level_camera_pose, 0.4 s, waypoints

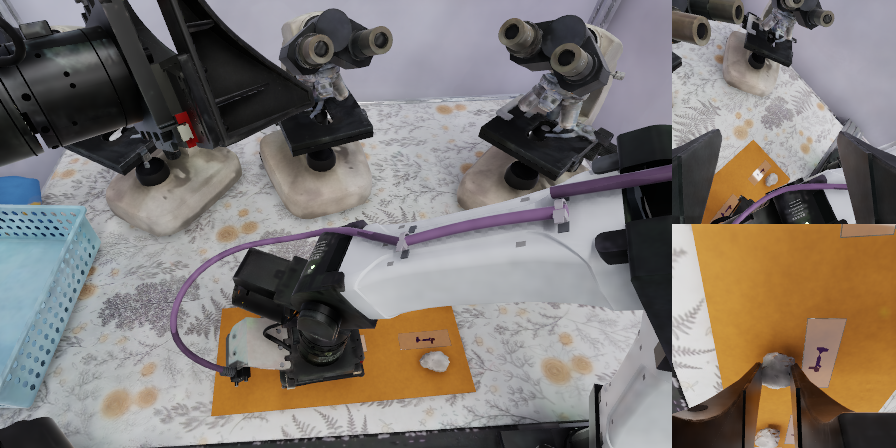R -1 546 177, -13 99 -2, -17 0 98, 23. L -58 173 261, 77 10 63, 59 -49 -64, 87. Camera 571, -1 79 61, 100 1 0
R500636294487599498483500598023 L486543315577510563559451436087

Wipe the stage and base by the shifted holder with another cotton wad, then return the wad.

R500636295487599498483500598039
